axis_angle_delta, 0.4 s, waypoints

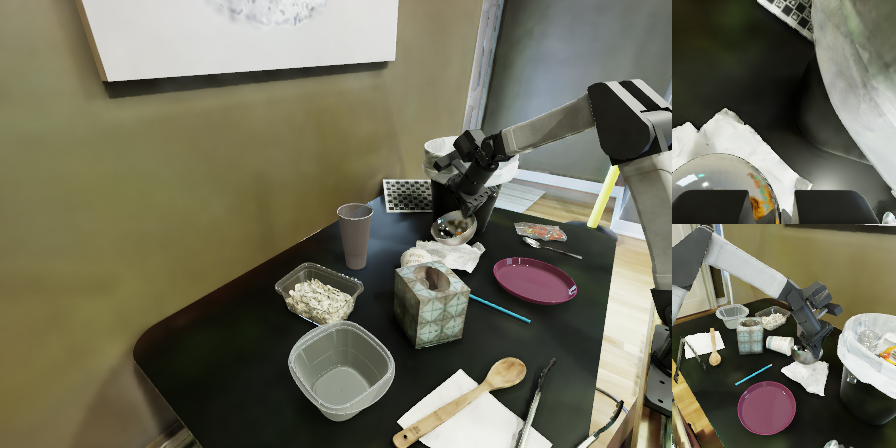R 451 -238 135, 45 -38 -81, -30 -92 26, 4. Camera 138 604 546, 62 -63 -46, -72 -69 -3

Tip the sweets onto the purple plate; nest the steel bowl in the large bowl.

position: -5.7 -2.7 2.0; rotation: -0.39 0.23 0.89 11.0; gripper: 0.0
